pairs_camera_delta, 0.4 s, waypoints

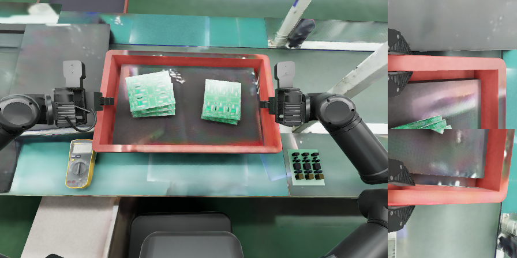R 285 -95 816, 7 -14 99, 100 -5 -8, 31. L -321 -101 782, -6 -14 99, 100 1 6, 25. Camera 869, 5 -35 -94

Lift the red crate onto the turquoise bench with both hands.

R: position x=+14 y=+161 z=-20 rotation rx=-0.3 ry=+0.3 rz=+0.0 grip=-31 | L: position x=+12 y=+160 z=-19 rotation rx=-0.2 ry=-0.1 rz=-0.3 grip=-25
